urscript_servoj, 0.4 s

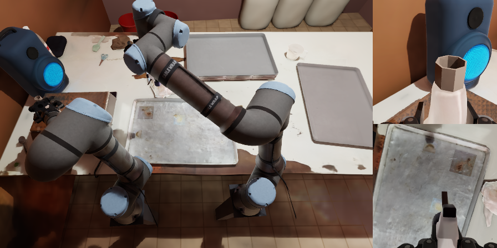R joints -37 -111 -52 -107 90 -49, 487 112 414, 0 0 -100, 98 19 0, 22. L joints -31 -100 -136 35 74 6, 469 689 268, 70 63 -34, 67 -74 0, 52. Camera -132 17 1069, 49 -3 -87, -6 -100 0
servoj([-0.6523, -1.9389, -0.9116, -1.8655, 1.5700, -0.8487]) # right
rq_move(191) # right
servoj([-0.5416, -1.7472, -2.3751, 0.6166, 1.2953, 0.1020]) # left
rq_move(104) # left

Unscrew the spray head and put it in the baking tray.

servoj([-0.6849, -1.9192, -1.1266, -1.6711, 1.5706, -0.6988]) # right
rq_move(255) # right
rq_move(218) # left
